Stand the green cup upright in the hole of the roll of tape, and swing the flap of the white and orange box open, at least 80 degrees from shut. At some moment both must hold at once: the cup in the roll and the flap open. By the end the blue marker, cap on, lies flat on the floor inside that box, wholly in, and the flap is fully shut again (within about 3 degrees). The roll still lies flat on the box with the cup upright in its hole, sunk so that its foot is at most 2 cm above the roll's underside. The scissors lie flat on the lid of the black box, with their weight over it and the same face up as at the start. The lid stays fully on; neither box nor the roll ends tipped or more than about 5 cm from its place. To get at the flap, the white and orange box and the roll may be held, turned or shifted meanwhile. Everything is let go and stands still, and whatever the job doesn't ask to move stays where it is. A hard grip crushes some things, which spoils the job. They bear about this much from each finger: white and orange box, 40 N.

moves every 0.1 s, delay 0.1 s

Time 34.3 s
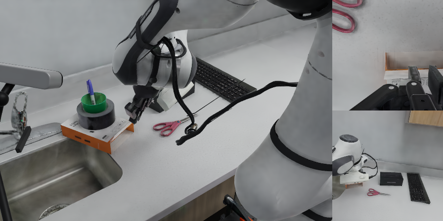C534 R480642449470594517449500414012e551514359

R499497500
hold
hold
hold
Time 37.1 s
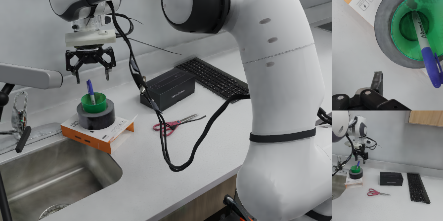C534 R445627478502599490403499476082e526539397

R499500503
hold
hold
hold
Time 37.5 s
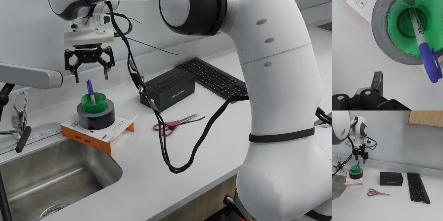C534 R444627479502599490403499476082e525540398

hold
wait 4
R498499499500495499500
R495499497499490499500
R493499496499489499500
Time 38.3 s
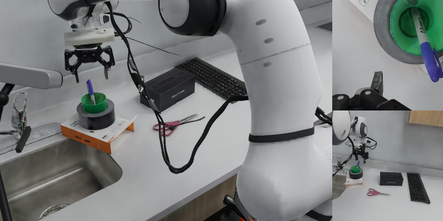C534 R444627479503599490404500472082e525541399

R496499498500492499500
R499499500500497500500
hold
hold
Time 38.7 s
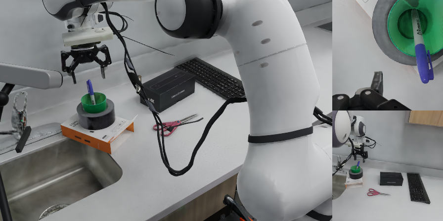C534 R443627478505599490407501463082e523542399

hold
hold
hold
hold
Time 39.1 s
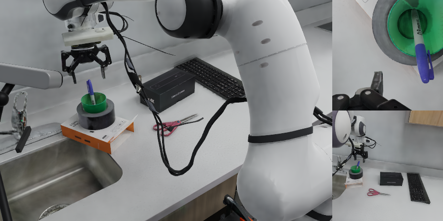C534 R443627478505599490407501463082e524542399

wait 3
R500500500500500500460
R500500500500500500460
R500500500500500500460
R500500500500500500460
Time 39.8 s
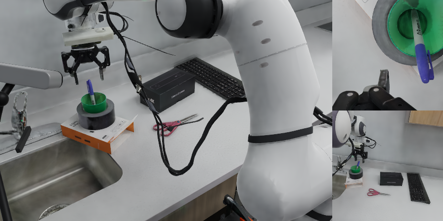C534 R443627478505599490407501463066e524542399

R500500500500500500460
R500500500500500500460
R500500500500500500460
R500500500500500500464
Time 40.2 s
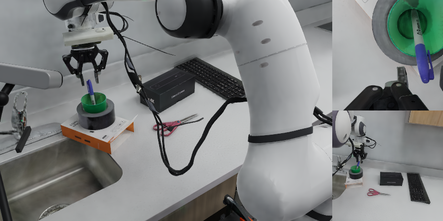C534 R443627478505599490407501463032e524542399

R500500500500500500472
R500500500500500500480
R500500500500500500486
R500500500500500500486
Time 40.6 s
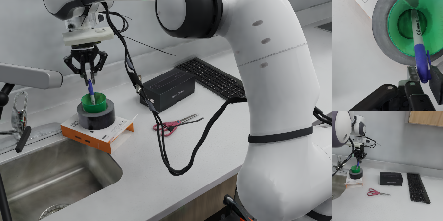C534 R443627478505599490407501463014e524542399

R500500500500500500486
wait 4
R505489503500508500490
R510478506500517500490
R514470507500519500490
R512472505500518500490
R510475504500519500490
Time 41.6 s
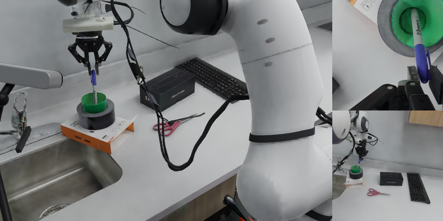C534 R447618481502599489401500486014e526539398

R512474504500519500490
R508484502500510500490
R502496499
R498504499
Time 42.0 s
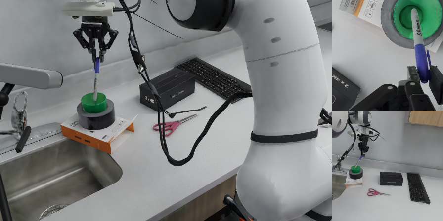C534 R451609482499599489400500506014e529536396

R499501501
R501498501
hold
hold
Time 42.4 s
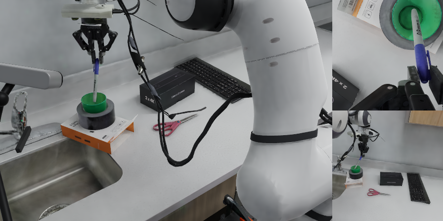C534 R450610482499599489400500505014e528536396

hold
R503495501500505499490
R506490501500509499490
R508487501500509500490
R507487500500510501490
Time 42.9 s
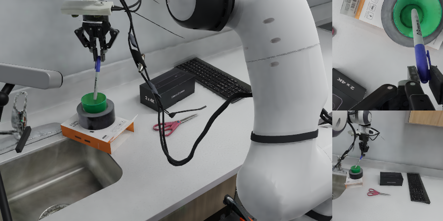C534 R452607482499599489401501514014e529535395

R518496496497513502490
R528503492495516504490
R534508489494517506490
R531508487495516506490
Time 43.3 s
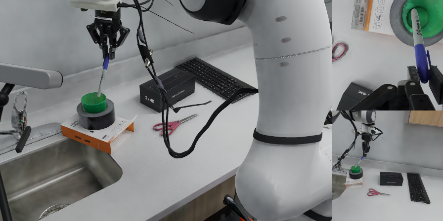C534 R461606480493599485406499535014e534530392

R517505490497509504490
R518506491497510504490
R523508488495514505490
R522507491496510504490
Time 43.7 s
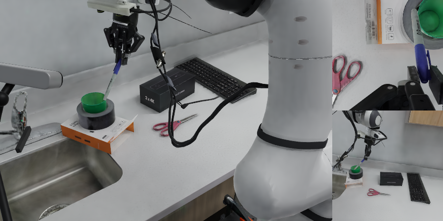C534 R471608476484597480415497552014e541524385

R520505489497510504490
R519507486495513504490
R521507489497510504490
R521505489497510504490
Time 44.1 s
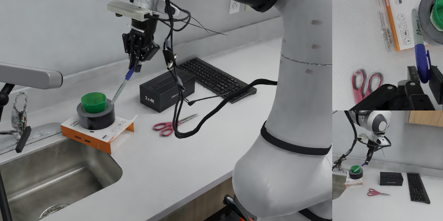C534 R481611471475594478425496567014e547520379

R519507484495513504490
R520508487497510504490
R520506487498510504490
R519507483496514504490
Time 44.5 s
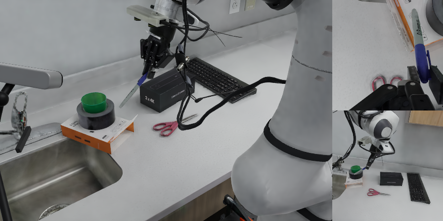C534 R490614465467592477437497578014e552517372

R519507486496511504490
R519505486497510504490
R518506483495513505490
R518507485497510504490
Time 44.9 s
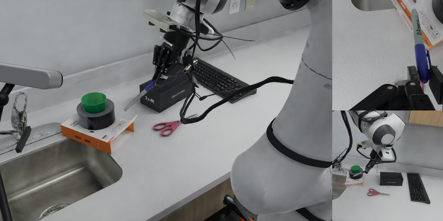C534 R498617459458588478453500588014e556515365

R517508485498511504490
R514511482496515505490
R514510486498510504490
R511512488500510505490
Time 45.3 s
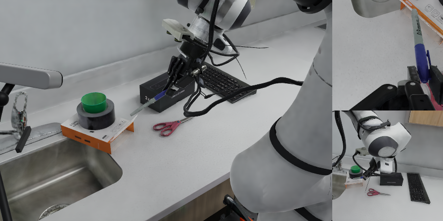C534 R506621451449584481470503595014e560513356

R505518487498515507490
R509531480499518509490
R507529483501517509490
R500527485501517508490
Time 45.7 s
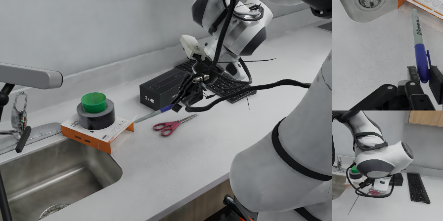C534 R510630445437577492491503600014e563513350

R499530484501517508490
R498530484501517508490
R497529484501517509490
R495528485501517509490
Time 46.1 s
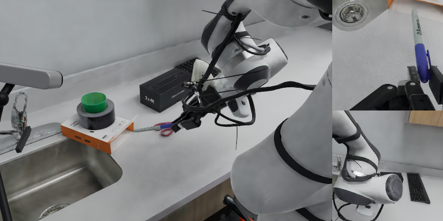C534 R509642437428569509517504599014e564513348

R495530485501517508490
R485527493502515508490
R475524499503513509490
R478517503502509507490
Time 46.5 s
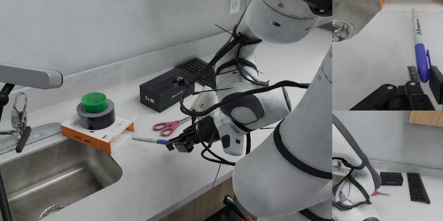C534 R505653432424559527539507592014e561513355

R477512508502505504490
R472505514503503504490
R466507513502503504490
R478508509501502503490
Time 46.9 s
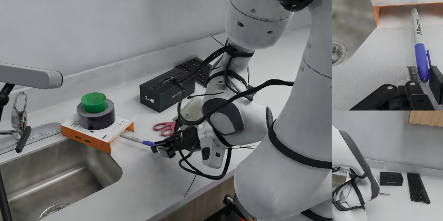C534 R494657435422552535545508589014e554515366

R484502510
R485500510
R483501509
R486503507
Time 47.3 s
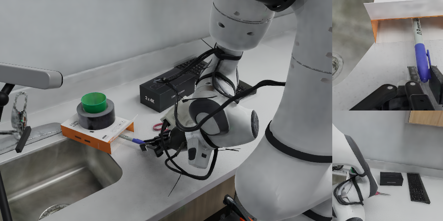C534 R486658439421549536546508589014e550517372

R490501506
R492501505
R493501504
R493502504
